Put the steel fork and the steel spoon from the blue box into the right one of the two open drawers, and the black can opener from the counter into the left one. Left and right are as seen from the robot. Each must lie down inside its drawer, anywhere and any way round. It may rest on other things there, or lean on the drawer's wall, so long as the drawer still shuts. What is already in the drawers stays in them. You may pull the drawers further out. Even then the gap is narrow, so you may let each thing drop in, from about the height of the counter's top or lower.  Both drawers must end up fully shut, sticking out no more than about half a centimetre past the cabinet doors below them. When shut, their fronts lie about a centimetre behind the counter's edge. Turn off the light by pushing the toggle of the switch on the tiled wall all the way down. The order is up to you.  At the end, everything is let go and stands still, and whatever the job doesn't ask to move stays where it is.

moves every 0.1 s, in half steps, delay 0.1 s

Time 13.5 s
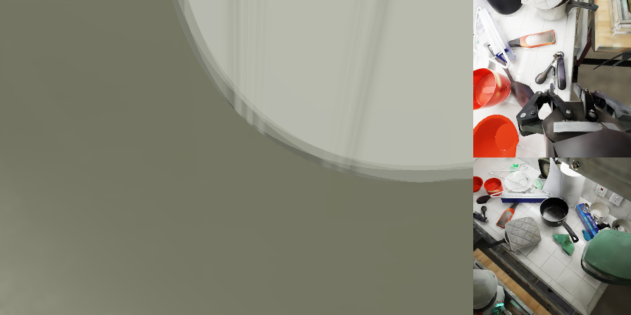C534 R265736551501582557597514478052e312621604

R489560512
R492554512494500500500
R495548512493500502500
R497532506493500502500
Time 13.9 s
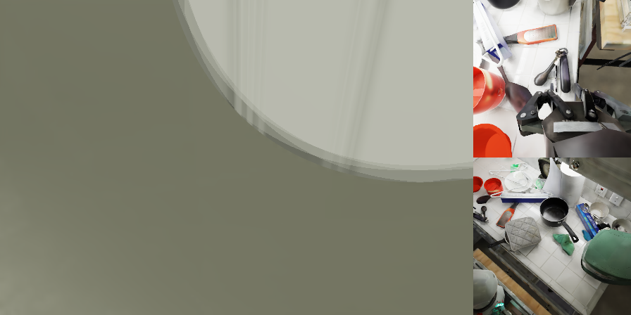C534 R263744553501582557597514479052e310624604

R500520503493502502500
R503510500493502502500
R504506498493502502500
R504506498493502502460
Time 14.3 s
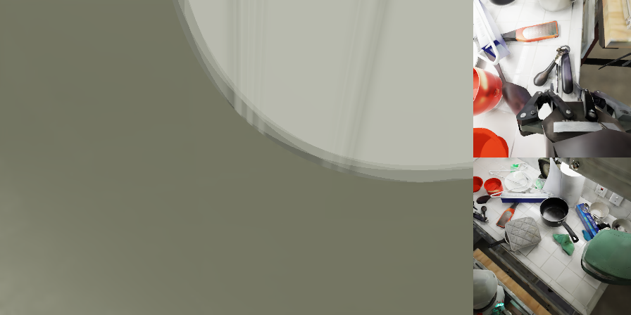C534 R263747554501582557597514479052e310625604

R504506498493502502460
R506504503496502502460
R507502504497502500461
R507496504499502501470
